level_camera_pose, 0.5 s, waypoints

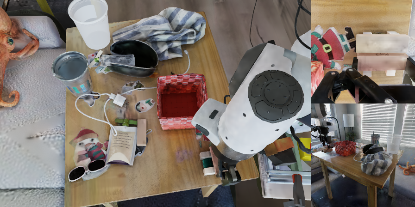R 149 622 151, 0 100 0, 12 0 -99, 74. Camera 660, -1 89 45, 100 1 0
R537655288500600500512500401074

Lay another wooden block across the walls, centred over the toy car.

R538656288499600500512500401039
